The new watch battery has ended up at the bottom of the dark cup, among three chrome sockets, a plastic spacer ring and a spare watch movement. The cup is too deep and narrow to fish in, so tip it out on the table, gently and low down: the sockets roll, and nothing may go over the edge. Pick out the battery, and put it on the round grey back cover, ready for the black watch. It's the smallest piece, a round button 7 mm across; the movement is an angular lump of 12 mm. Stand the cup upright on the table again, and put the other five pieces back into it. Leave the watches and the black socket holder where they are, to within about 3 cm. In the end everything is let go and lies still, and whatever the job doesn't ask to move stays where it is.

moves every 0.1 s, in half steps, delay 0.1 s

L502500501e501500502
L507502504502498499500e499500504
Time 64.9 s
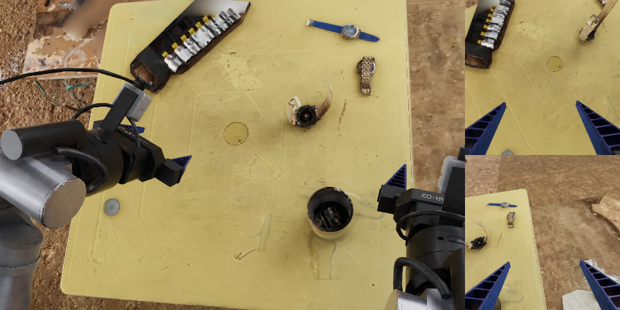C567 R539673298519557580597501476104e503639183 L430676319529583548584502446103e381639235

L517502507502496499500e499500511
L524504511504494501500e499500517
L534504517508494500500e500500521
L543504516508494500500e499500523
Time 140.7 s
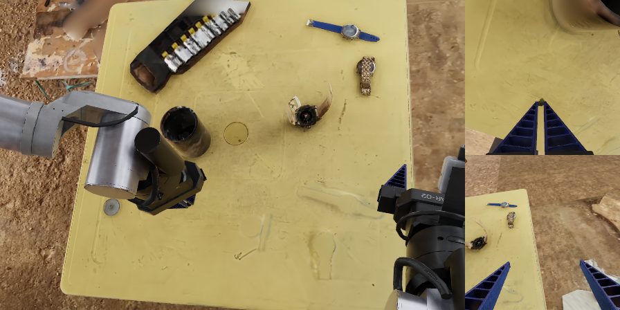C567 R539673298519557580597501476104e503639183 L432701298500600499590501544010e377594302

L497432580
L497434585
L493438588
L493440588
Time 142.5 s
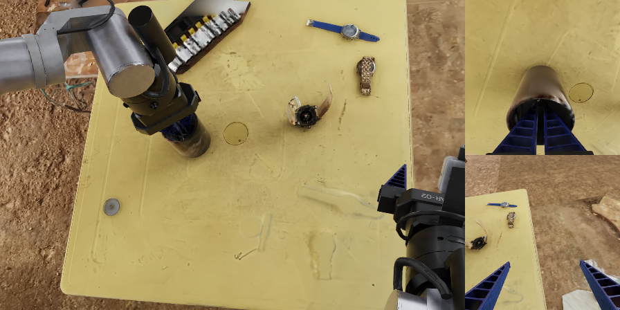C567 R539673298519557580597501476104e503639183 L430699332500600500590500544010e384592304

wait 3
L501494502500500500514
L502490501500500500505
L502468499
L502450499
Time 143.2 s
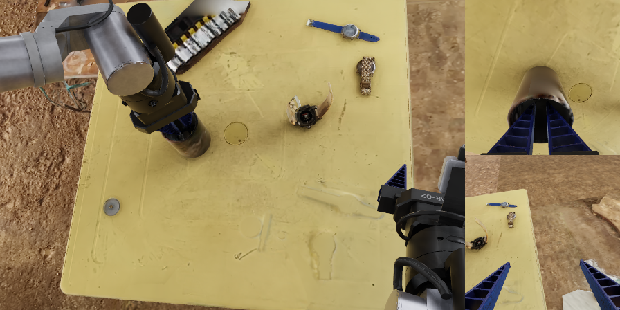C567 R539673298519557580597501476104e503639183 L430697332500600500590500544016e383591304

L502436493
L504432484
L505458488
L505488494
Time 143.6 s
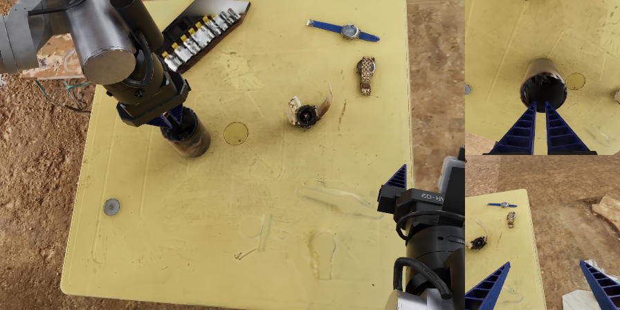C567 R539673298519557580597501476104e503639183 L430685331500600500590500544015e379584305

hold
hold
hold
L491474478500500500540
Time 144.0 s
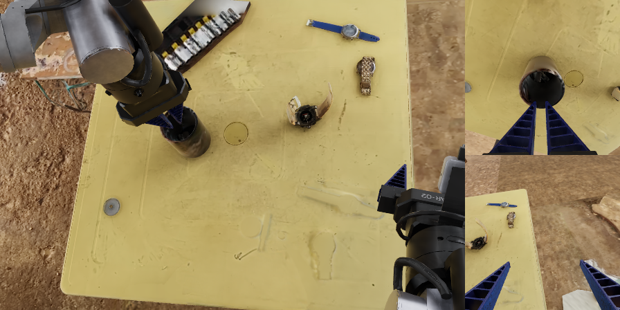C567 R539673298519557580597501476104e503639183 L431684330500600500590500544015e378583305

L483448457500500500540
L478434434500502500531
L474434416500502500512
L486462446
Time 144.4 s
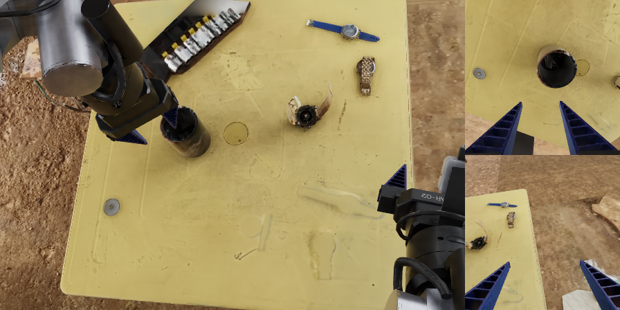C567 R539673298519557580597501476104e503639183 L426674320499600500589500545057e371576303

L501488483
hold
hold
hold
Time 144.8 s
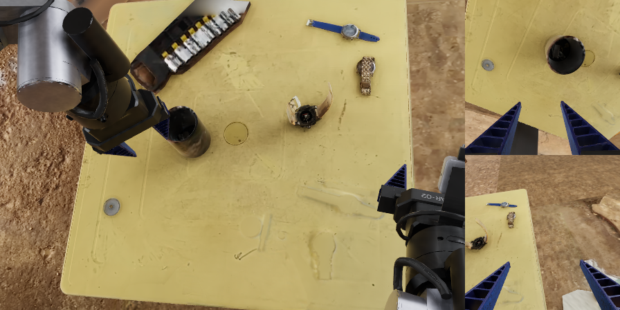C567 R539673298519557580597501476104e503639183 L425671315499600500590500544059e367573302

hold
hold
hold
hold
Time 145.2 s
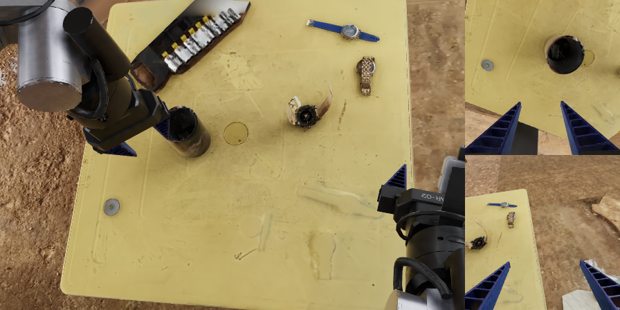C567 R539673298519557580597501476104e503639183 L425671316500600500590500544059e367573302

hold
hold
hold
hold
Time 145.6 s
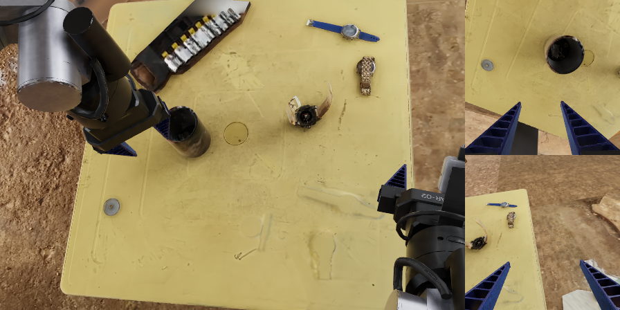C567 R539673298519557580597501476104e503639183 L425671316500600500590500544059e367573302

hold
hold
hold
hold
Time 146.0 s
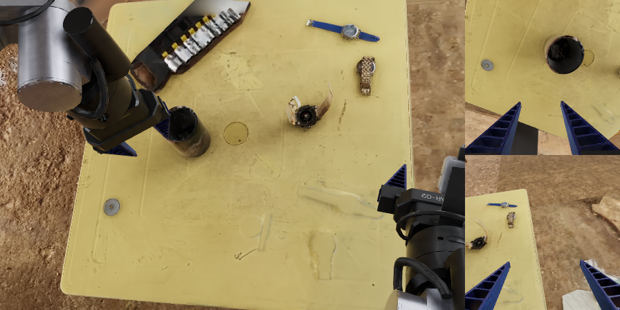C567 R539673298519557580597501476104e503639183 L425671316500600500590500544059e367573302

done
